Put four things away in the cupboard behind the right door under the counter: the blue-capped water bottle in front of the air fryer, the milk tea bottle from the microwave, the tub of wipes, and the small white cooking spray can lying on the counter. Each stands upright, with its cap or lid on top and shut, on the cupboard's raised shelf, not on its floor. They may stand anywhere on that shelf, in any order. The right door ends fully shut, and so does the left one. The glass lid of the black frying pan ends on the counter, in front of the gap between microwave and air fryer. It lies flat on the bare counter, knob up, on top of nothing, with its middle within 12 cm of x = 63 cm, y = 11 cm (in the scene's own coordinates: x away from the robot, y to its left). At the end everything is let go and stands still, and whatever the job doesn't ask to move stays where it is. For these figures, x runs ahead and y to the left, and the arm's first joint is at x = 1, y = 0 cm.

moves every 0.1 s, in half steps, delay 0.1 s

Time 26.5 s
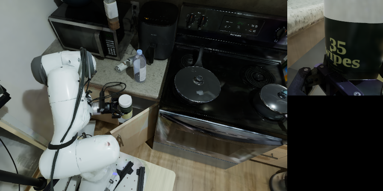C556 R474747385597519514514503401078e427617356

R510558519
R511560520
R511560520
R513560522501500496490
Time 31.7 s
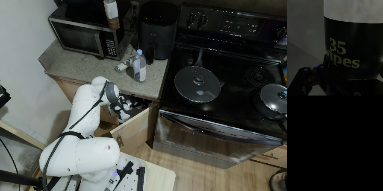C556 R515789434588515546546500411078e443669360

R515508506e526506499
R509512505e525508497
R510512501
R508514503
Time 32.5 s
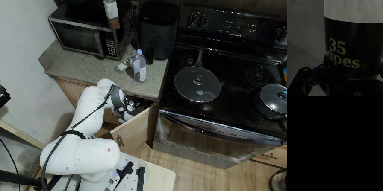C556 R518792436588515546547500412078e448673358

R502504498
hold
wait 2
R500502500500498502514
R500502500500498502510
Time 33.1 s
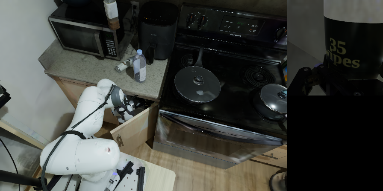C556 R518792436587515546547500412078e448673358

R500502498500498502510
R500500500500500500505
hold
hold
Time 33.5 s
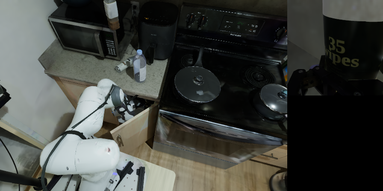C556 R518792435588515546546500411088e446673359

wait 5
R476498485500506498500
R449496471502512498500
R430494464500512498500
R434494465498508500500
R457496472498506502500
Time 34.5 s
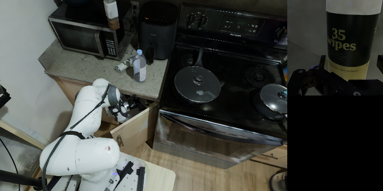C556 R506792429590514540541499409088e442671359

R460496464496506503500
R456498454494504503500
R452496449492504503500
R452492449491502505500
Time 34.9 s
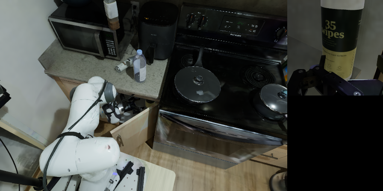C556 R496792420591518537538496408088e438665360

R454492449489502507500
R455490446487502508500
R472494466493502505500
R472492468491500507500
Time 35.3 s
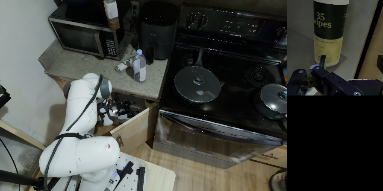C556 R488790411591524534537490408088e434657362

R465490459487498508500
R453482447484496512500
R450462449484492516500
R451452447481488522500
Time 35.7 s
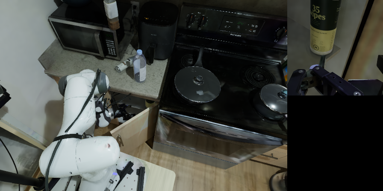C556 R479787401588535533541483410088e432644362

R446428450483486522500
R445416456485486520500
R444412468492488515500
R444408478497492510500
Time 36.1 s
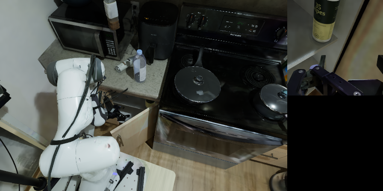C556 R468771392578550537552480417088e432621358

R447404491499496506500
R448402493499496504500
R454398500501496504500
R455398502503496504500
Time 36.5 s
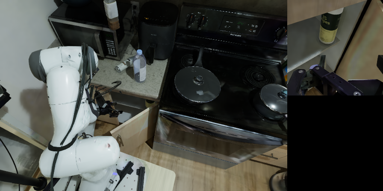C556 R457750391575552540555483418088e432600348

R460396509506494503500
R464396513506492501500
R471398520506492501500
R474398531506492501500
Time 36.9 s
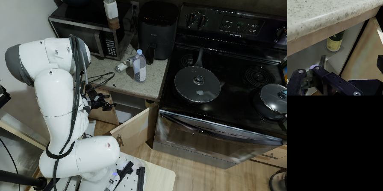C556 R449728394573551546560487421088e432584334

R480402542506492501500
R484404546506492499500
R489406555508492499500
R490408557508492499500
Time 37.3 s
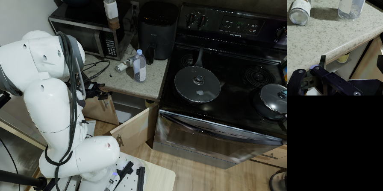C556 R446707404570547553564491424088e435574321

R494410562508492499500
R495410566508492497500
R495412568508490497500
R495410568508490497500
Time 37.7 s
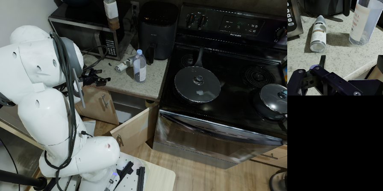C556 R444685419568541561569495428088e438569311

R499410566508490497500
R499410566509490495500
R499412568509490495500
R499410568509490495500
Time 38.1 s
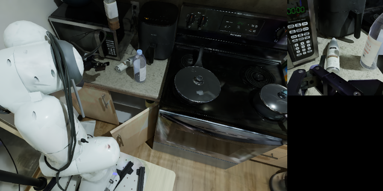C556 R444668431565535567573497431088e440567306

R501410569509490495500
R501410569509490495500
R499410568509490495500
R499408568509490495500
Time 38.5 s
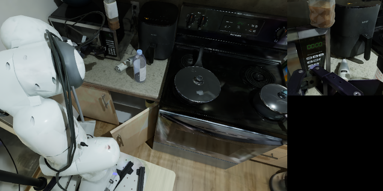C556 R444649444562528574577499436088e441566305

R501408565511490495500
R501408567511490495500
R501408567509490493500
R501408569509490493500
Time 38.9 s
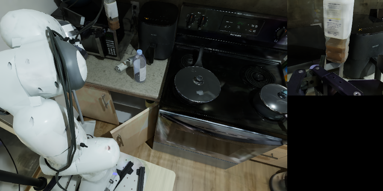C556 R444629457558520579581500441088e442566305

R500448542506494497500
R500488514
R498506498
hold
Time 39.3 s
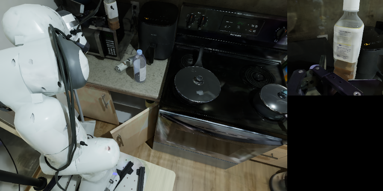C556 R444624462556518581582500443088e442567307

R502494502
hold
hold
hold
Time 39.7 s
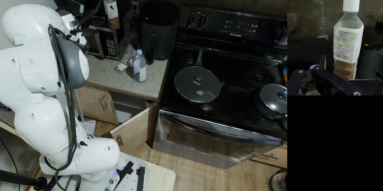C556 R444623462556517581582500443088e442567308

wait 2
R504502513500516500500
R509504525500532500500
R503510535498542500500
R504510533498542500500
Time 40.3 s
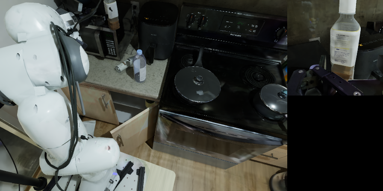C556 R445624466570517570571501429088e439571316

R510504530498540500500
R508504529498538500500
R516508528498526500500
R527508526498512500500
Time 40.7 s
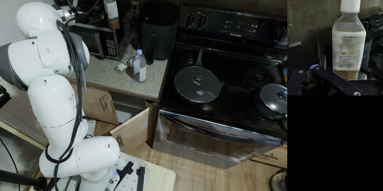C556 R448625472585517549550500413088e435579330

R536506521
R532504516
R520506515
R509504509
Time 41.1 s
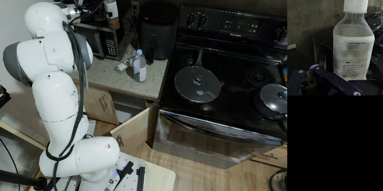C556 R455626475586517549549500413088e436582334

R509502507
R511502508
R513504510
R511504510
